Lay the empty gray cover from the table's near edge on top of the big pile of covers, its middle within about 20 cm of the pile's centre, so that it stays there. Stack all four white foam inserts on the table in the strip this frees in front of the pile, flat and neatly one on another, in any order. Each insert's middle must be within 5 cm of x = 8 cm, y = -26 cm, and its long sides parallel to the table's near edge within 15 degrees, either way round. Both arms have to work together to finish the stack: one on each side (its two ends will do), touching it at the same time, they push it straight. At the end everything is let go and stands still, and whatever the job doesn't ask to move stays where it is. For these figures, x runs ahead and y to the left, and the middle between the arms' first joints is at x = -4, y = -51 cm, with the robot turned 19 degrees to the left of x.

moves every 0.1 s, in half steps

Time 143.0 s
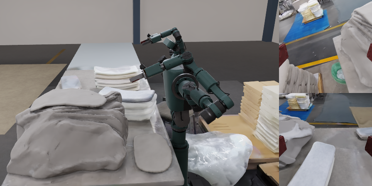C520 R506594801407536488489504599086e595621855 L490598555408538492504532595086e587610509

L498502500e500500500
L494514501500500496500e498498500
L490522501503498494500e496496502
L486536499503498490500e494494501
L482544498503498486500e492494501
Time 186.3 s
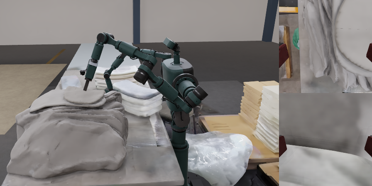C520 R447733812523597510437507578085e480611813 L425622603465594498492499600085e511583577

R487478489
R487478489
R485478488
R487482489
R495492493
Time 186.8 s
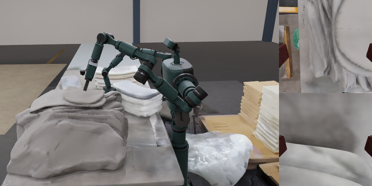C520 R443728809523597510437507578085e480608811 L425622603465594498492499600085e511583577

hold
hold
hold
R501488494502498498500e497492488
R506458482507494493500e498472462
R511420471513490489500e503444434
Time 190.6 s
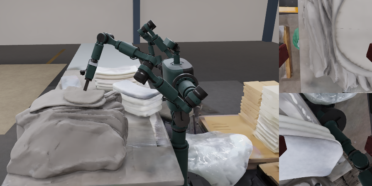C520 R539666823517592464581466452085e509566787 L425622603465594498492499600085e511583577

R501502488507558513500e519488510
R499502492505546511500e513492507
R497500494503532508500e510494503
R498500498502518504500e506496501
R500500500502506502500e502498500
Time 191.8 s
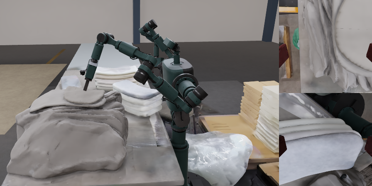C520 R538671824500594466565474429085e511566793 L425622603465594498492499600085e511583577

R494580523500488498500e481526564
R490600523500486500500e480534578
R488616517498488502500e481544591
R489626509498492502500e486552599
R488630497500496502500e496558598
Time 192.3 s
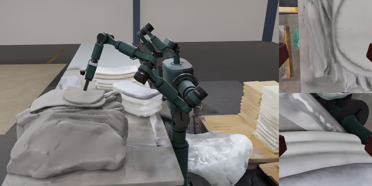C520 R535701828503594466573475436085e507577815 L425622603465594498492499600085e511583577

R489628485e504560597
R493620473498504502500e514564596
R493606467498510502500e523564591
R497588466498514500500e528558579
R499570466498514498500e532552566
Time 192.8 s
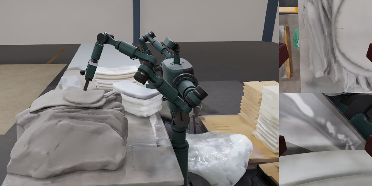C520 R532730821499594466569476432086e511592837 L425622603465594498492499600085e511583577

R501554470498514496500e531542551
R500536476498512496500e524532539
R501520486498506498500e514518522
R501506494e505508509
hold
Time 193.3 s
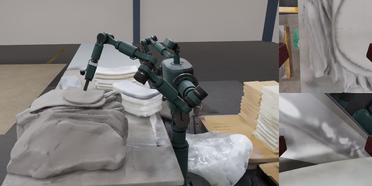C520 R533736817499594465564474428086e516598845 L425622603465594498492499600085e511583577

hold
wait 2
R491500491
R482500482
R480500480500502500500
R482500480
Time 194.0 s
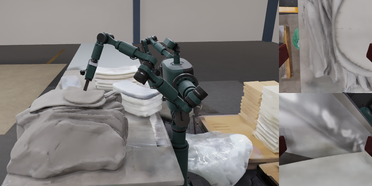C520 R529737814499594465564474428086e516598845 L425622603465594498492499600085e511583577

R482500482
R482500482
R485500486500502500500
R485500484500504500500
R484500480500506500500
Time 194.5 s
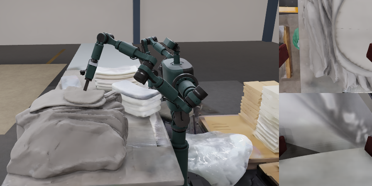C520 R525737810498594466562474426086e516598845 L425622603465594498492499600085e511583577

R484500478500506500500
R484500476500506500500
R484500476500506500500
R482500478500506500500
R487500485
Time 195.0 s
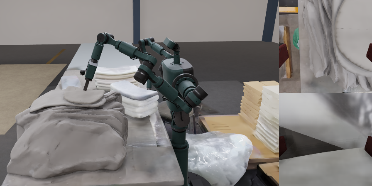C520 R520737804496594466558474423086e510599842 L425622603465594498492499600085e511583577

R487500485500504500500
R484500482500506500500
R482500480500506500500
R482500480500506500500
R482500478500506500500
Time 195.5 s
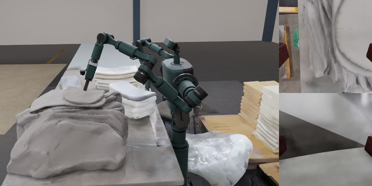C520 R516737799494594466553474419086e503600837 L425622603465594498492499600085e511583577

R482500480
R487500485500502500500
R485500486500504500500
R482500482500506500500
R480500480500506502500
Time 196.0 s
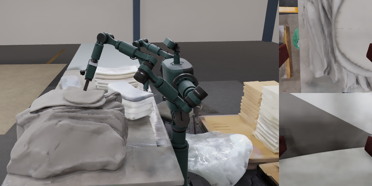C520 R511737794493594466550474417086e498600832 L425622603465594498492499600085e511583577

R480500482500506500500
R480500482500506500500
R480500482500504500500
R485500486500504500500
R500490496
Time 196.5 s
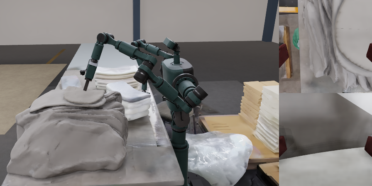C520 R507736790491594466546474415086e494600828 L425622603465594498492499600085e511583577

R514482505
R515480510
R515480510
R513478507
R513478507
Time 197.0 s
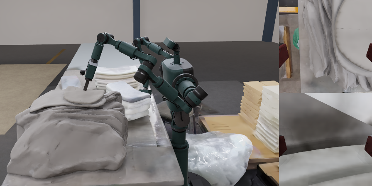C520 R511731792491594467546474415086e500594830 L425622603465594498492499600085e511583577

R515480510
R511482507
R506490505
hold
hold
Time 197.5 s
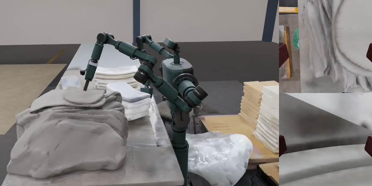C520 R513728793491594467546474415086e504591832 L425622603465594498492499600085e511583577

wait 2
R492506515502498502500e498502500
R476518558511496507500e489504491
R454528612523492514500e476508479
R436528658530484521500e465514470
R423514687536472524500e458518462
